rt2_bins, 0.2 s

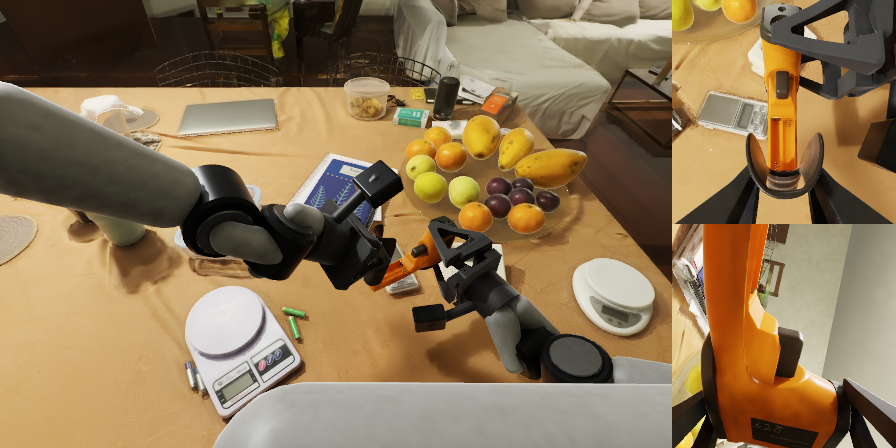R 409 -96 155, 87 49 -1, -11 21 97, 72. L 358 5 190, 34 -66 -67, -88 -47 3, 29. Base. Camera 63 59 549, 70 1 -71, 1 -100 0

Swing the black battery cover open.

0 128 128 128 128 128 128 165 124 136 129 116 120 129 188 128 128 128
